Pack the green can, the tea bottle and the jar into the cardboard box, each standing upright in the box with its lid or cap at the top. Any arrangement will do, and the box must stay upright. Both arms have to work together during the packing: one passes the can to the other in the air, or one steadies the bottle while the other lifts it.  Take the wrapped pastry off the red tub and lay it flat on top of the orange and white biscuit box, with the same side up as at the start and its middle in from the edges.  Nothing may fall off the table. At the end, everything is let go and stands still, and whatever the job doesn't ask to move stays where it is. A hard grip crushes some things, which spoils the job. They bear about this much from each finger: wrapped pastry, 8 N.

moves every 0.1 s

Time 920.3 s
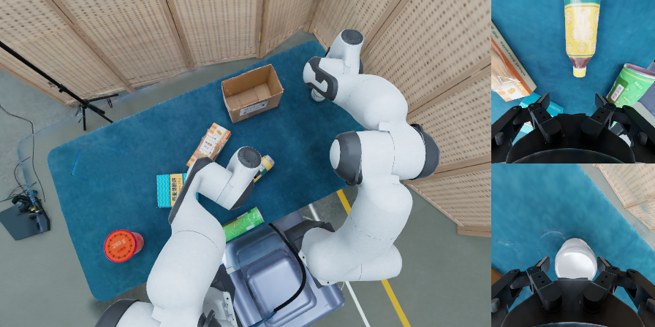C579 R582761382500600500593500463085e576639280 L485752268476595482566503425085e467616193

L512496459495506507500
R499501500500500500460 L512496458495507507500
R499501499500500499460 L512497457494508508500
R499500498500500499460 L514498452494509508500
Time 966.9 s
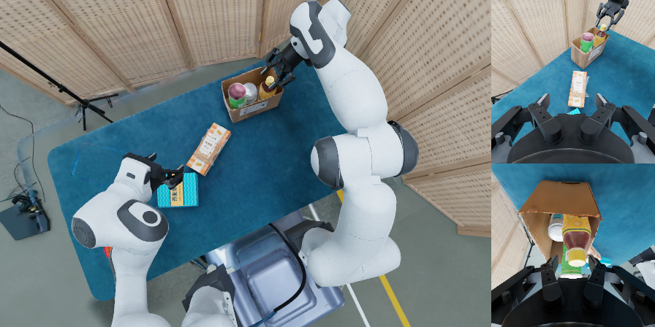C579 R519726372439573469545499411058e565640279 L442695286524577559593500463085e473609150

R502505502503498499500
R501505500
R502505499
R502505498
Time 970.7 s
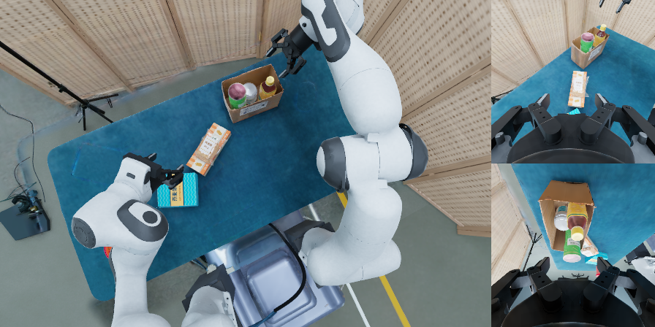C579 R523707374441574469547501412085e567637277 L442695286524577559593500463085e473609150

hold
hold
hold
hold
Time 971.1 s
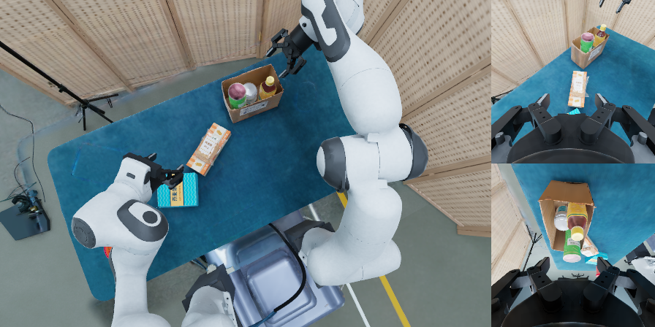C579 R523707374441574469547501412085e567637277 L442695286524577559593500463085e473609150

hold
hold
hold
hold
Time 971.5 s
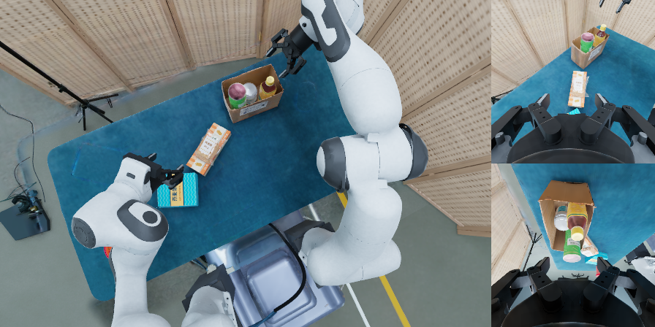C579 R523707374441574469547501412085e567637277 L442695286524577559593500463085e473609150

done
